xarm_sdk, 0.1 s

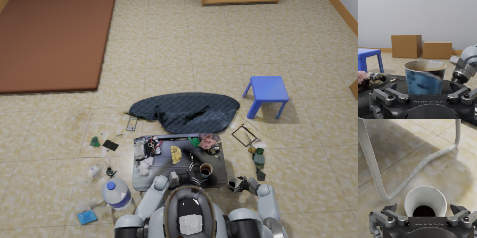R 377 -376 72, 44 46 -77, 71 -70 -1, 102. L 392 -157 307, 26 -96 -13, -96 -26 0, 102. Camera -91 25 1667, 55 -2 -84, -5 -100 -1
right.set_servo_cartesian([376.7, -375.8, 71.8, -179.0, -39.9, 44.8])
right.set_gripper_position(850)
left.set_servo_cartesian([391.8, -157.1, 306.5, -179.0, -82.2, -75.6])
left.set_gripper_position(850)

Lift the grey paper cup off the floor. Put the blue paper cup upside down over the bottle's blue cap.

right.set_servo_cartesian([379.4, -375.8, 69.8, -179.2, -39.7, 44.5])
right.set_gripper_position(514)
left.set_servo_cartesian([391.1, -159.2, 305.7, -178.7, -81.8, -76.1])
left.set_gripper_position(508)
